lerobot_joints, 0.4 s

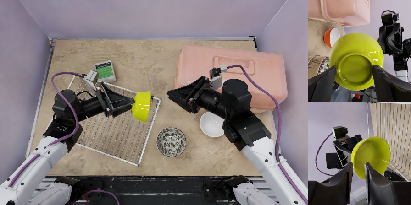R joints 21 69 56 -9 -28 78, 307 -70 297, 59 73 -33, -20 -27 -94, 19. L joints -15 72 40 19 45 -73, 295 76 253, 47 -86 -18, -3 -22 98, 59. Camera 79 -16 847, 34 1 -94, 0 -100 -1
{"right_j1.pos": 20.7, "right_j2.pos": 69.0, "right_j3.pos": 56.3, "right_j4.pos": -8.6, "right_j5.pos": -28.2, "right_j6.pos": 77.9, "right_grip.pos": 22, "left_j1.pos": -14.7, "left_j2.pos": 72.1, "left_j3.pos": 40.1, "left_j4.pos": 19.2, "left_j5.pos": 45.1, "left_j6.pos": -72.7, "left_grip.pos": 67}

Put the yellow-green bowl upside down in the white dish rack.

{"right_j1.pos": 13.2, "right_j2.pos": 63.3, "right_j3.pos": 57.6, "right_j4.pos": -31.5, "right_j5.pos": -26.1, "right_j6.pos": 66.9, "right_grip.pos": 22, "left_j1.pos": -15.5, "left_j2.pos": 66.0, "left_j3.pos": 48.8, "left_j4.pos": -12.0, "left_j5.pos": 38.8, "left_j6.pos": -54.5, "left_grip.pos": 46}
